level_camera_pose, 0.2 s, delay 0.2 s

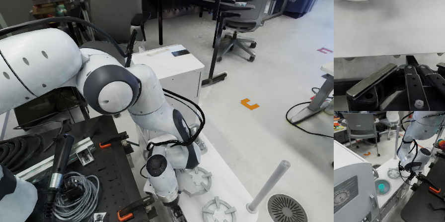R 37 884 311, 21 98 -5, 42 -13 -90, 0. Camera 865, 0 70 72, 100 0 0
R509721328521598495542487410000

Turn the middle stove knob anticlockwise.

R510724327520598493541485410000
